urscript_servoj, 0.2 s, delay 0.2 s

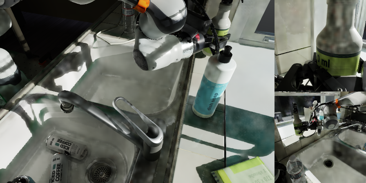R joints -3 37 17 -85 116 137 39, 835 275 186, 64 77 -2, 77 -64 2, 67. Camera 744 -413 515, -21 67 -71, 95 31 1
servoj([-0.0441, 0.6494, 0.3031, -1.4806, 2.0226, 2.3985, 0.6875])
rq_move(62)

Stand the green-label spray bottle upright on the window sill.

servoj([-0.0329, 0.6929, 0.3044, -1.4236, 2.0206, 2.4067, 0.7011])
rq_move(177)
